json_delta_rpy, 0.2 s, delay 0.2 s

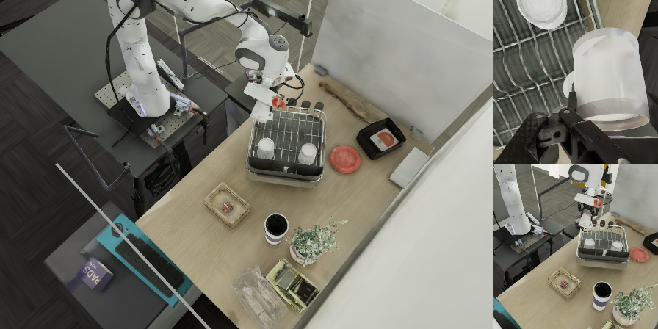R 477 212 444, -6 -8 -100, -97 -23 8, 67. Camera 999 -508 1687, -29 34 -90, 76 65 1

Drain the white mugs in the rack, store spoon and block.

{"arm": {"position": {"x": -2.6, "y": 11.1, "z": -20.9}, "rotation": {"roll": 13.0, "pitch": 1.9, "yaw": -0.5}, "grip": 0.30}}
